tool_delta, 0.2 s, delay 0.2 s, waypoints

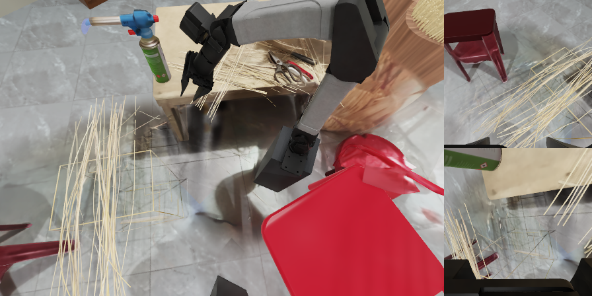R -106 482 376, -52 85 3, 85 52 -5, 40. L -290 367 -167, -69 65 32, 43 1 90, 74. Camera 608, 0 93 38, 100 0 0

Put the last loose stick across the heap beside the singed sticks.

R458475508496503503501 L499500500500500500500
